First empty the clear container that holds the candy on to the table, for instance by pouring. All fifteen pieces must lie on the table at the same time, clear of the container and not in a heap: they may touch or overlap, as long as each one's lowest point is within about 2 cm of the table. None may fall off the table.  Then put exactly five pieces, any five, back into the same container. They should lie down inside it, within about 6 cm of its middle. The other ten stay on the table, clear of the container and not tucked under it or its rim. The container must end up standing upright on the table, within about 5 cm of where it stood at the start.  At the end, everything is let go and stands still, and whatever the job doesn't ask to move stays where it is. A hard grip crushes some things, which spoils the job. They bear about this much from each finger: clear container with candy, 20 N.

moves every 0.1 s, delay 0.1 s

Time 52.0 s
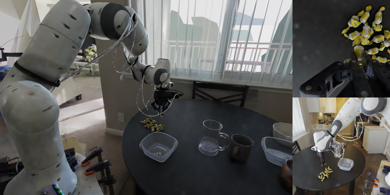C523 R523628466499600499400499492014e463494390

R487488451
R486489451
R485490450501501499490
R485491446
R487491453501502498490
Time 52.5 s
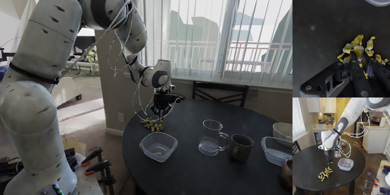C523 R521627450498600498400498493014e461487383

R488491452502502498490
R487491450502501498490
R487491446
R489491453
R489491452501501498490
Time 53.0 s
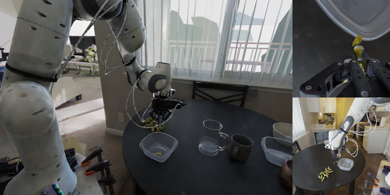C523 R519627435498600499400498494014e459481376

R488491451501502498490
R487492447501502498490
R489491455501501498490
R490504462501501497490
R491517469502501497490
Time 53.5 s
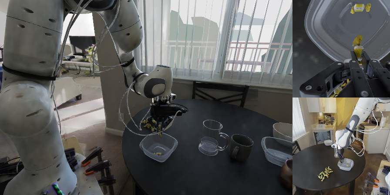C523 R516627419497600499400497496014e457477371

R492525475501501498490
R494534482
R498540489
R500536494
R501530496
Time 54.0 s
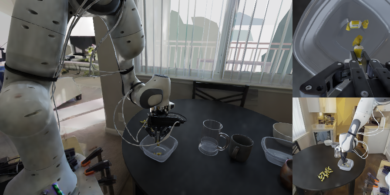C523 R514637412498600499400498497014e460480371

R504518498
R506508499
R506502499501500497520
R505499499501500497520
R504498498501500497520
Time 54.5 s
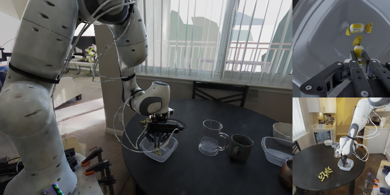C523 R514644412498600500400498497019e465484374

R502499497500499498511
R500487497
R498475498
R496453504500500499500
R494434508
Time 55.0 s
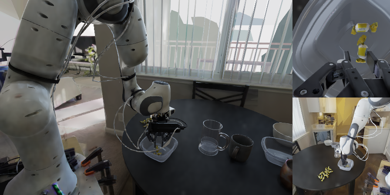C523 R516642413500600501400500497034e464483373

R490439520499502501500
R486451531499503502500
R482467540499504502500
R483484546499504502500
R486494549499504503500
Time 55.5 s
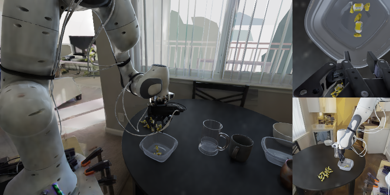C523 R515625422502600501400502497034e454476370

R489499550498504503500
R493502536498504503500
R495509536498504502500
R496515537498504502500
R496518539498504502500
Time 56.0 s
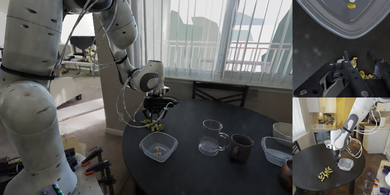C523 R512624437502600502400502500034e453478376

R496517533498504502500
R497518528497503502500
R498518523497503502500
R499517519497503502500
R499515517498503501500
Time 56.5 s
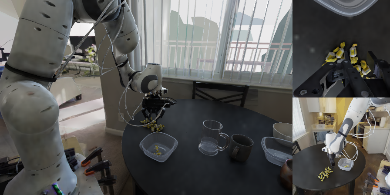C523 R510630448501600502400501502034e456483383

R499513514498503501500
R499510512498502501500
R499509511498502501500
R499508510498502501500
R499508510498502501500
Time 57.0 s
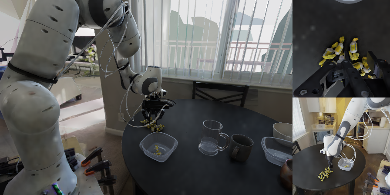C523 R510634452500600502400500503034e458487386

R499508510498502501500
R499506507498502501500
R499504505498502501500
R499502503498502500500
R499501502498502500500
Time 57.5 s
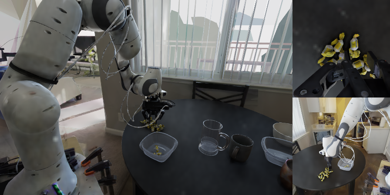C523 R510636454500600502400500503034e459489388

R498500501
R498501501
hold
hold
hold
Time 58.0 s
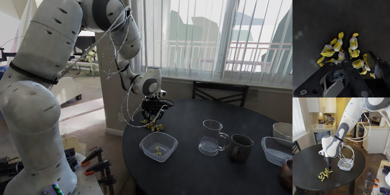C523 R509636455500600500400500505034e459489389

hold
hold
hold
R497502486500504500500
R495505473500508501500
R494514465500510500500
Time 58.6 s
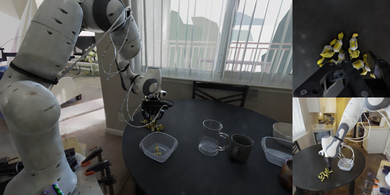C523 R509637454500600500400500506034e459490389

R493520462501511500500
R495520472502508499500
R496519482502506499500
R498514492503503499500
R499509498503502499500
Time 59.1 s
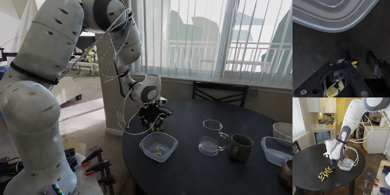C523 R508644444499600497401499515034e460490388

R501505505503502499500
R503502510503502499500
R504501516503501499500
R504501520503501499500
R503501519
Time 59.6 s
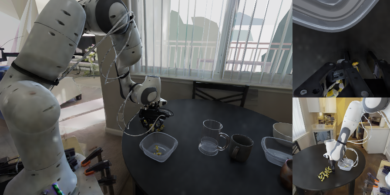C523 R508646446500600498401500516034e461492390

R502502516
R501502511
R500501506
R500501502501501501466
R499500501501501501466
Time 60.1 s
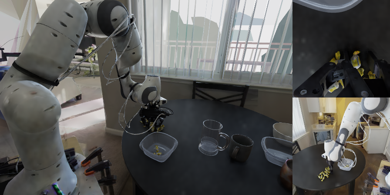C523 R509646450501600499401501516032e461493391

R498501500500501501470
R498501499500501501480
R498501499500501501486
R498501499500501501486
R498494499500500501486
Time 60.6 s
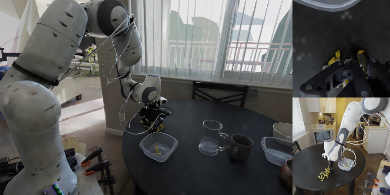C523 R509646450500600500401500517013e461493391

R498487499
R499471498
R500455496
R501443488
R501437478
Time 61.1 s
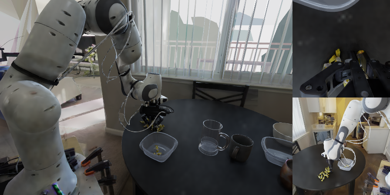C523 R509641451499600499402499518013e460491390

R499451477
R498467479
R496482485
R496491489
R496494492
